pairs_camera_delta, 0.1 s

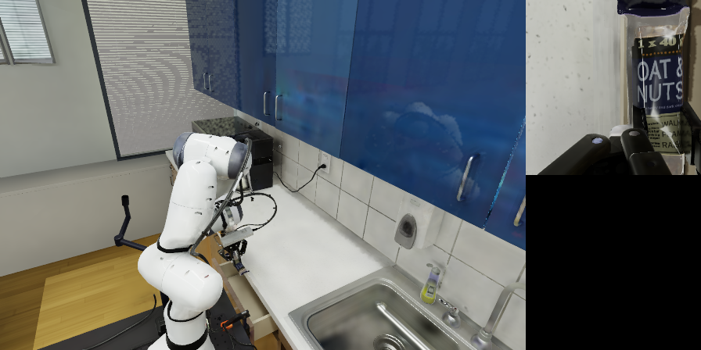R -115 388 1305, 21 93 29, -87 31 -38, 23. Camera 941, 0 -91 -42

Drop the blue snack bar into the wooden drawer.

position x=-9 y=+36 z=+5 rotation rx=+0.7 ry=+1.1 rz=-0.1 grip=-22
